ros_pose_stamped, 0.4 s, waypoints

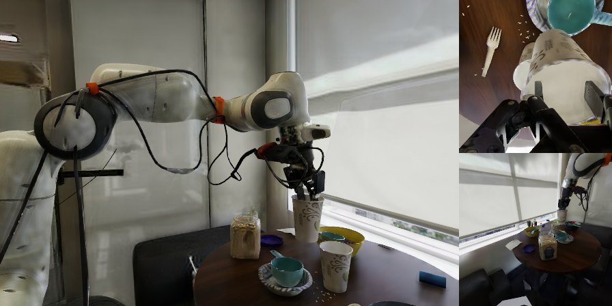R 662 -22 248, 23 -1 -97, 3 100 0, 50. Camera 168 -555 424, 43 90 -6, 90 -43 -1
pose: {position: {x: 0.6623, y: -0.0224, z: 0.2484}, orientation: {x: 0.015, y: 0.993, z: -0.002, w: 0.116}}
gripper: {position: 0.0501}

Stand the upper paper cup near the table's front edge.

pose: {position: {x: 0.6044, y: 0.0050, z: 0.2477}, orientation: {x: 0.007, y: 0.992, z: 0.000, w: 0.128}}
gripper: {position: 0.0507}
